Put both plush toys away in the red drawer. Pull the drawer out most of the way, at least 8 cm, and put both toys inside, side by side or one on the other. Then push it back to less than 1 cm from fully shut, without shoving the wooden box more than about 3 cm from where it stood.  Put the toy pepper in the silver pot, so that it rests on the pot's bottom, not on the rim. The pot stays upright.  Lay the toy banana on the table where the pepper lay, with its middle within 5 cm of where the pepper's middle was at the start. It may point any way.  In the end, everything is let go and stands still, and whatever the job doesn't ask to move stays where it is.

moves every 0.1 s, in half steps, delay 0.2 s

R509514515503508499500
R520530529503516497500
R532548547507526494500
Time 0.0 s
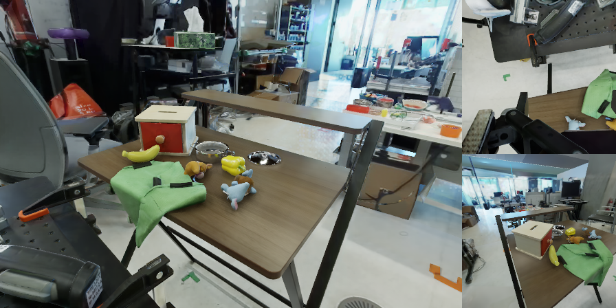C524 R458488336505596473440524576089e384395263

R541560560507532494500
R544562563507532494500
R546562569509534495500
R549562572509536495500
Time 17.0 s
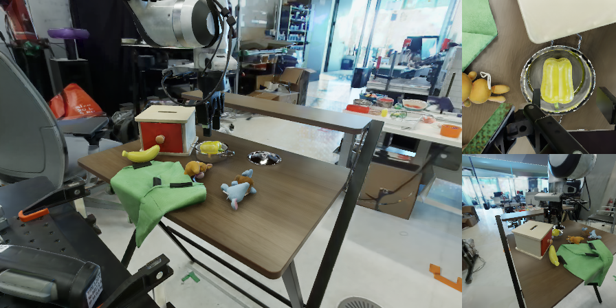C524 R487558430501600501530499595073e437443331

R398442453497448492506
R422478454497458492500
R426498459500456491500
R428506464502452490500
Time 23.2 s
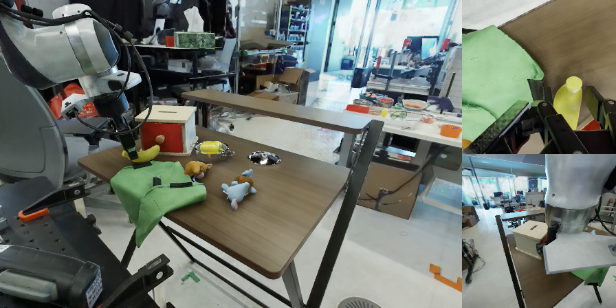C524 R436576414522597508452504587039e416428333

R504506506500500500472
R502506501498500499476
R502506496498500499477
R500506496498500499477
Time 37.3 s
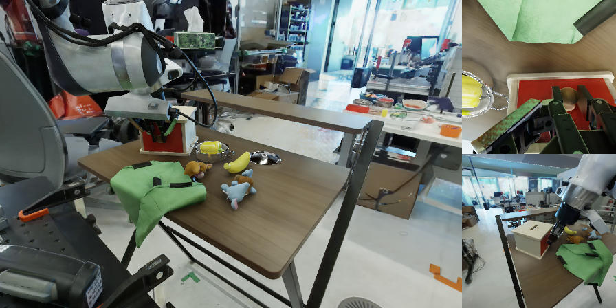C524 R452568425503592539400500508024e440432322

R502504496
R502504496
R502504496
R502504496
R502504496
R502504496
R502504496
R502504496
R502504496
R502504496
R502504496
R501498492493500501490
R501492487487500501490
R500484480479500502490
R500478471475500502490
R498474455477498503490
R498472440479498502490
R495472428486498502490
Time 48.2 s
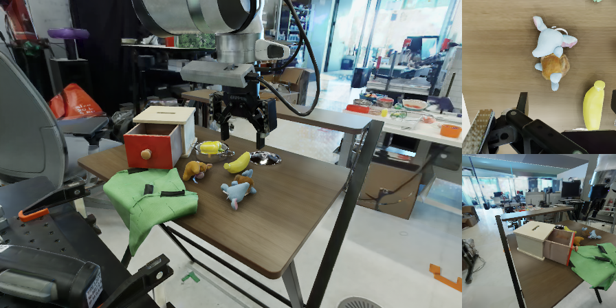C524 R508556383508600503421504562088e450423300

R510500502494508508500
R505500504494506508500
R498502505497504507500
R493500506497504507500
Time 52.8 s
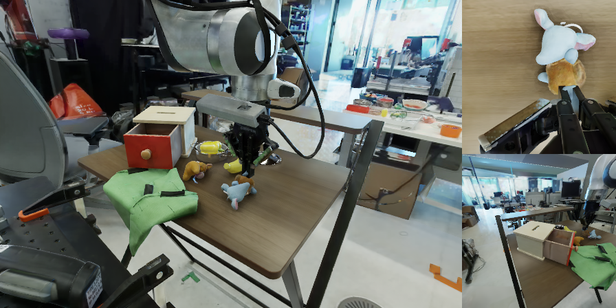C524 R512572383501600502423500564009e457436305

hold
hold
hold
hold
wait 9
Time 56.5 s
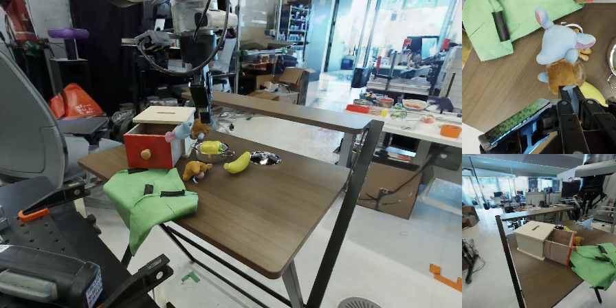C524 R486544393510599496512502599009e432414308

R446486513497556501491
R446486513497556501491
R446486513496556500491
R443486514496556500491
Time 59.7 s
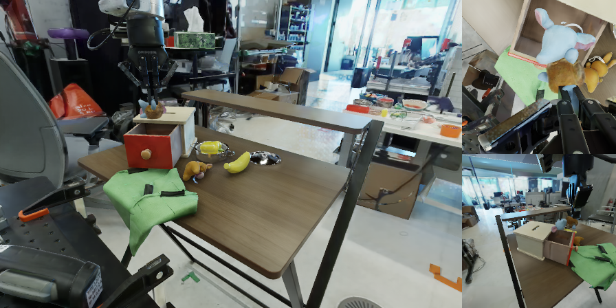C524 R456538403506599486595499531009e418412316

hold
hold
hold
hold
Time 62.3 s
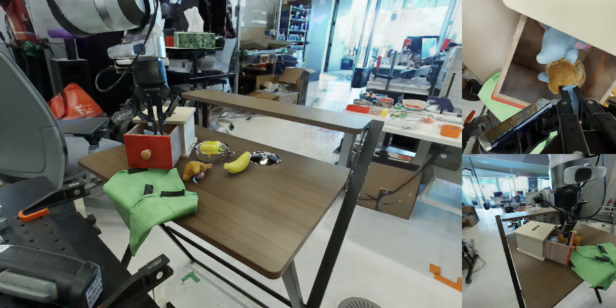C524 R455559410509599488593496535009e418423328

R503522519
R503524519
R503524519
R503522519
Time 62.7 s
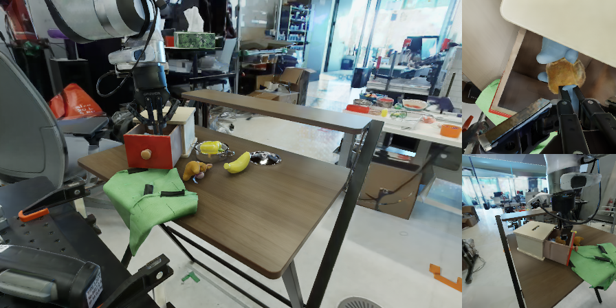C524 R455562411510599488593495536009e417425330

R502518516e486514516
R502512516e485510513
R501508513
R499506513
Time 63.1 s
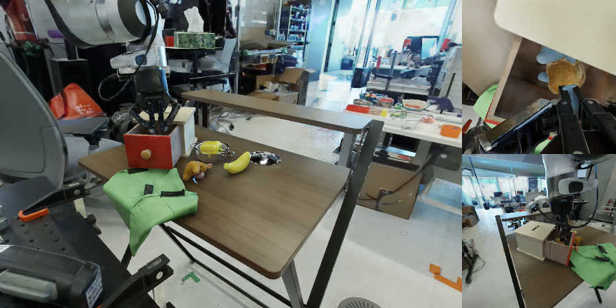C524 R456564412509599488594495535009e417427331

R502506510
R503506508
R502506505503498499515
R499504502501500498515
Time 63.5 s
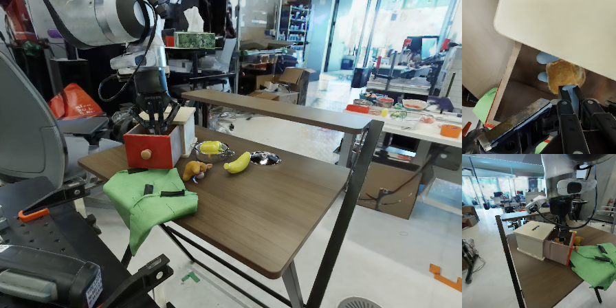C524 R456564413510599489593494535009e416427332

R497502501500500500515
R497500501500500500506
hold
hold
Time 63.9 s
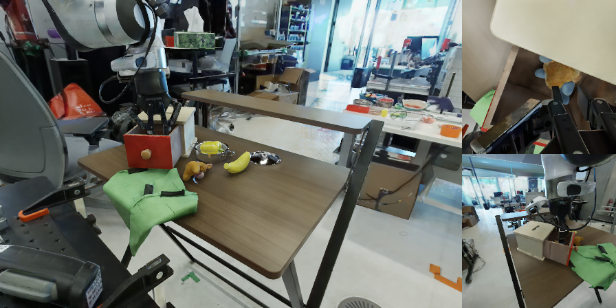C524 R456565413511599490593494536024e415427332

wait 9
R497474501
R496452505
R493414506499494502540
R492386503496488505540
R496402494492474508540
R504430486490462513540
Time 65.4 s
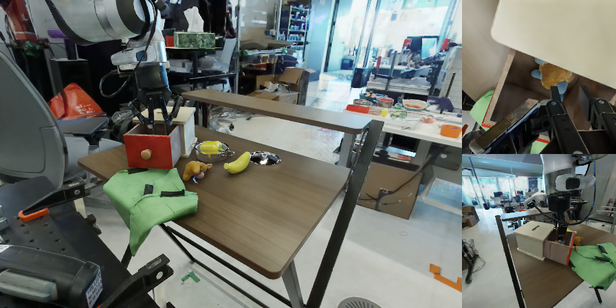C524 R456558416511599491593493537037e415425331

R509464480489454515540
R517486477488450517533
R520494480488450517523
R518492484488448517514
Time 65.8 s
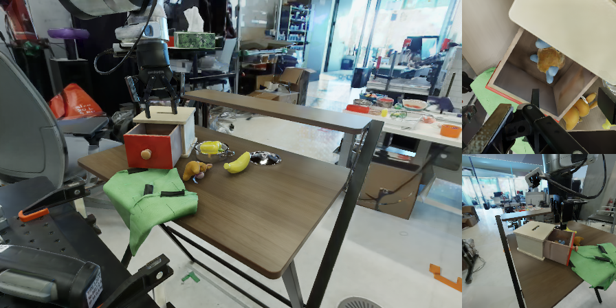C524 R458549415509599490583498556075e416421327

R518492488488448517500
R519494491486448516500
R519496491488448517500
R520498494488448517500
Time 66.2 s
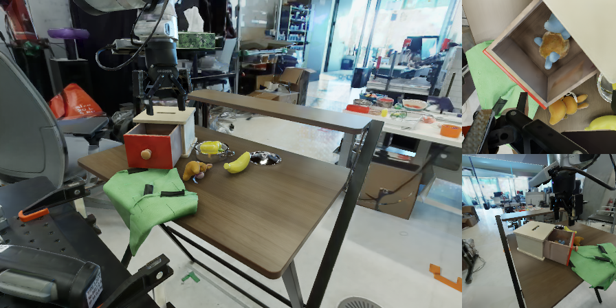C524 R462548413505599488566506575088e420422326

R523500493488448517500
R525500493490448517500
R526500492490448517500
R526500492492448518500
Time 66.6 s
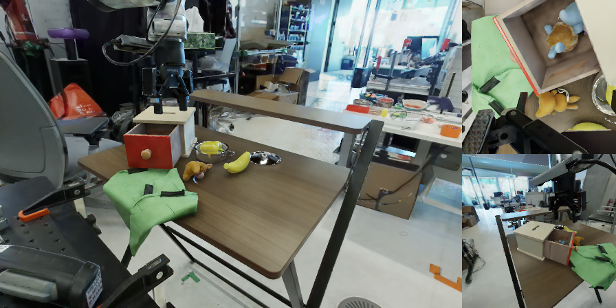C524 R465548412501599485543514589088e424423326

R526500492492448518500
R527500492492448518500
R527500492492448518500
R528500491492446518500
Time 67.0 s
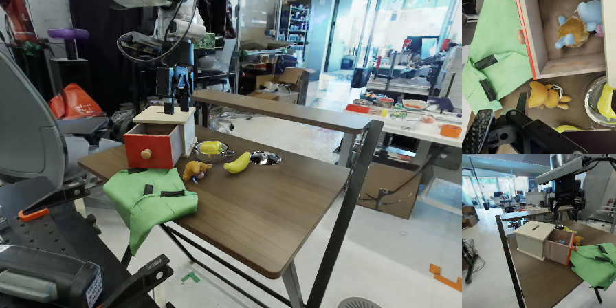C524 R469548411496598482518518597088e428426326

R530500491493446516500
R531502490493446516500
R533504490493448516500
R533506489493448516500
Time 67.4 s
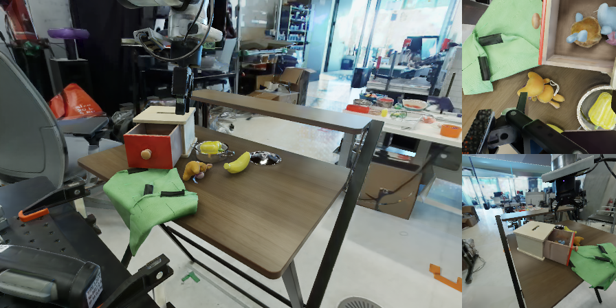C524 R472548410492598480490520598088e432429326

R535512489495448517500
R535516489496448518500
R537522490496448518500
R537524490496448518500
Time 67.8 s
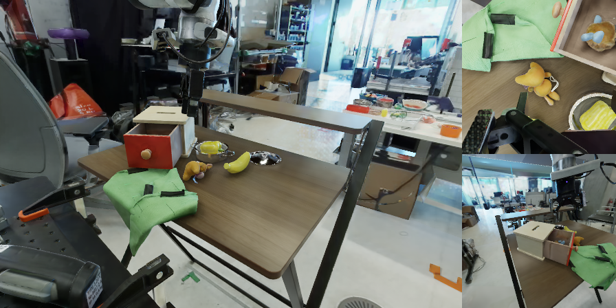C524 R475549409488597477464517592088e436433327

R537526490496448518500
R535526489498448519500
R535524489498450519500
R535522491497454516500
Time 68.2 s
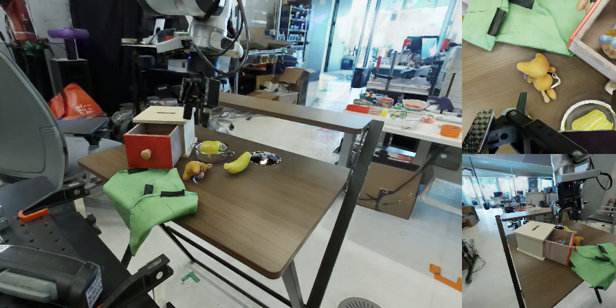C524 R479553408484595474440511579088e440439327

R530516491497464512500
R527514494496468509500
R525512493496472509500
R526510492496472509500
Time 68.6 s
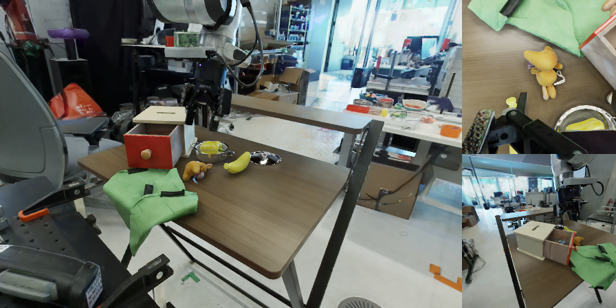C524 R482557407482594472425505566088e443445328

R524508491497476507500
R524508491497478507500
R524508491496478505500
R519504491497484503500
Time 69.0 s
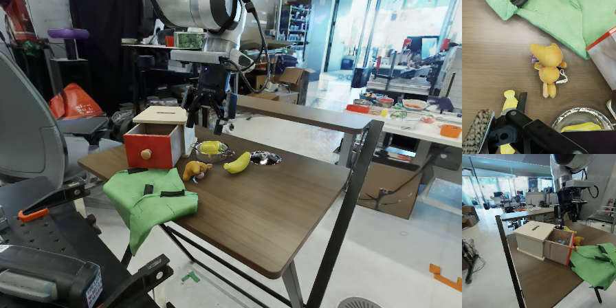C524 R483558407480593471417500556088e444449329

R517502492496490500500
R513498490494494499500
R514496489495496498500
R513496490495496498500
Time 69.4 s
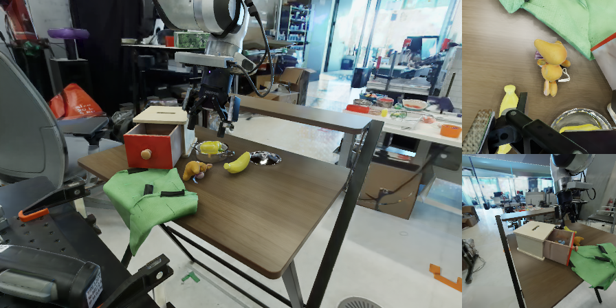C524 R484559407480593470414498552088e445451330

R514496489495496498500
R510498491
R507500494
hold
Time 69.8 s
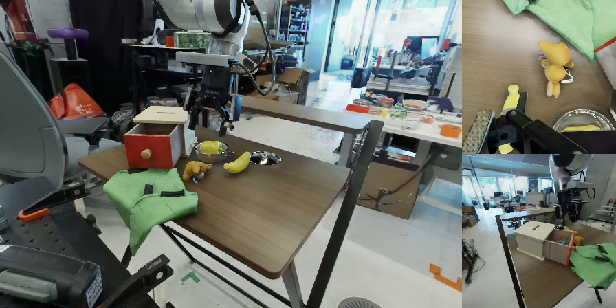C524 R486559406481593468414500550088e445452330

hold
hold
hold
hold
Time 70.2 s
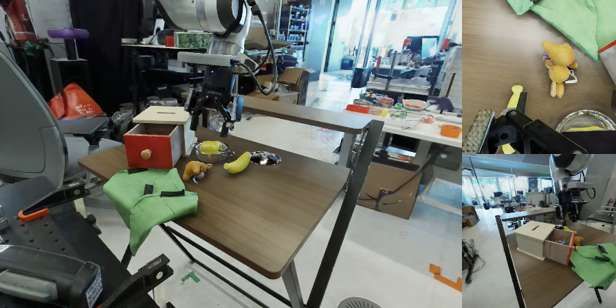C524 R486559406481593467413500550088e445453330

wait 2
R498520495500504500473
R496540489500506500473
R492560483500508500476
R491570481501508498487
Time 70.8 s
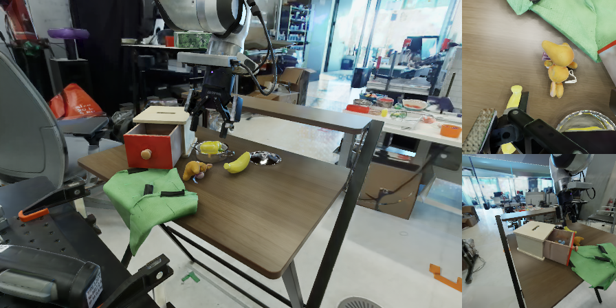C524 R486560406481592467413500550075e446453330

R490570483503508497500
R492554488502508495500
R494542489502506495500
R496532489502506495500
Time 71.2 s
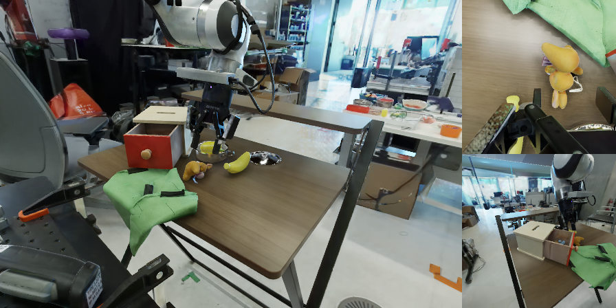C524 R484570403478592467414499552062e447456330

R498528490502504495500
R500526491502504495500
R500524491502504495500
R500526491502504495500
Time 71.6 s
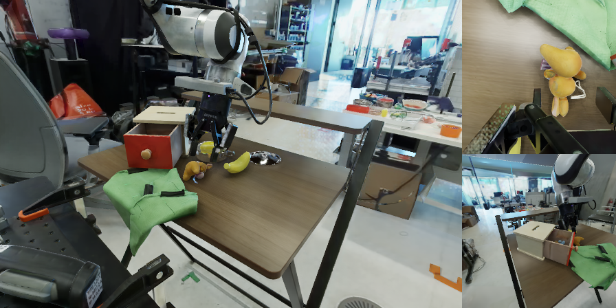C524 R483573402478592467414498552062e447457329

R500526491502504495500
R500526491502506495500
R501520492502506495500
R504516495501506492500
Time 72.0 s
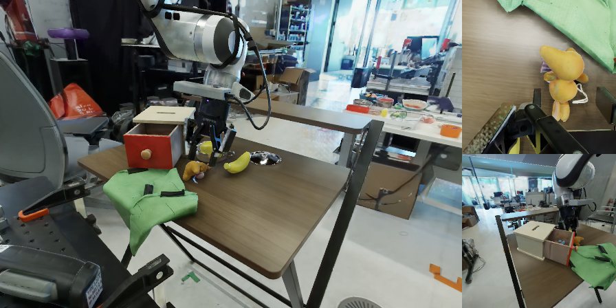C524 R482576401478592467414498552062e448457329

R504510495501504492500
R503508497501504494500
R503508497502504495460
R503508497502504495460
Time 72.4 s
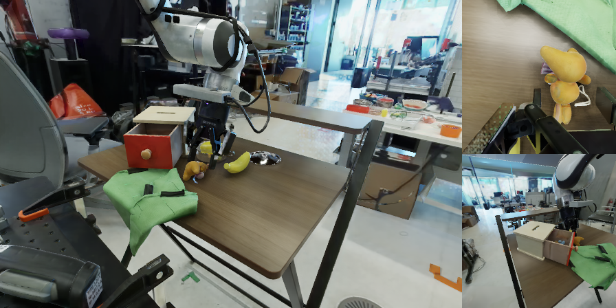C524 R483577401478592467415498552062e448457329

R502506496502504495460
R501500494500502496460
R500494496499502497461
R499490497499500497472
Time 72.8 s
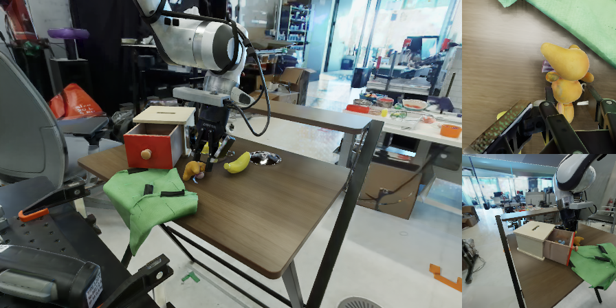C524 R483579401479593468416499554028e448457329

R500490500500500500477
R498494499500500500477
R498498499500500500477
hold
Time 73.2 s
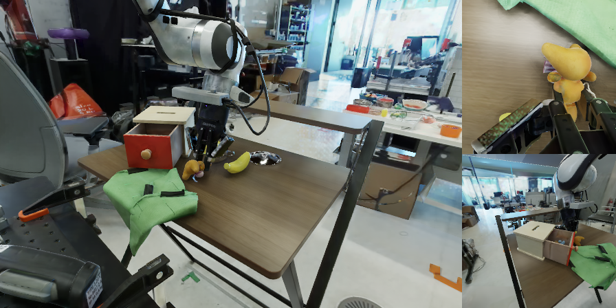C524 R483577400480593468416500554023e448456329

hold
hold
hold
hold
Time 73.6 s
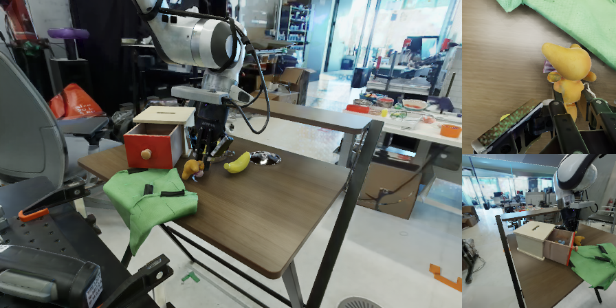C524 R483577400480593468416501554023e447454329

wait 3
R500476504
R502450505
R501404507
R498366505501498503490
R481344503505492504490
R468338499508484506490
R450378495515472506490
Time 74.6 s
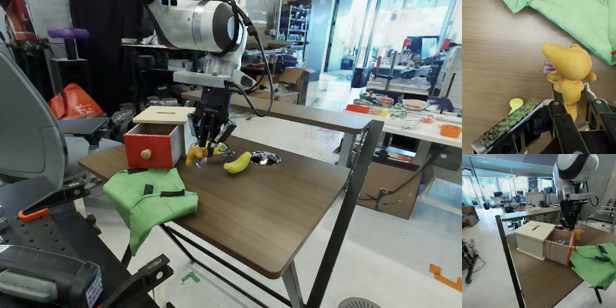C524 R485563404483594471416501553023e446447327

R440420493519462506490
R433458494524454504490
R433480499529452504490
R437484498530450502490
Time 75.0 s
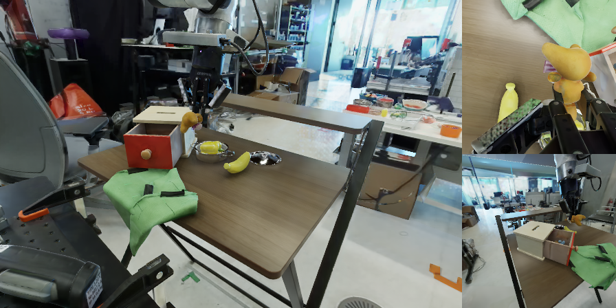C524 R479547407487596477409497541023e442434322

R441480500530450500490
R445476502531448499490
R446472504532448497490
R447472505531448494490
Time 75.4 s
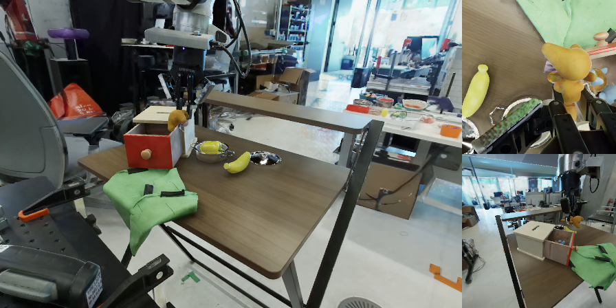C524 R470547410489599490402491518023e440425316

R449470506531448494490
R448470508531448494490
R449470510534448493490
R450470513534448493490
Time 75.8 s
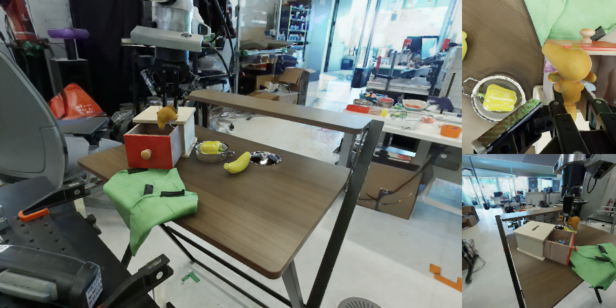C524 R461544412491600504401492494023e437419311

R456472511529452493490
R467474510524462495490
R474476510519468496490
R479476513519470497490
